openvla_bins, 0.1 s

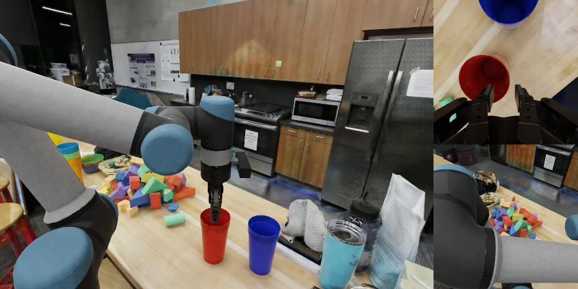R -6 179 597, -3 92 39, 4 39 -92, 30. Camera 562, 2 -94 -33

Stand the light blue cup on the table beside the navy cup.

129 122 135 128 121 125 91
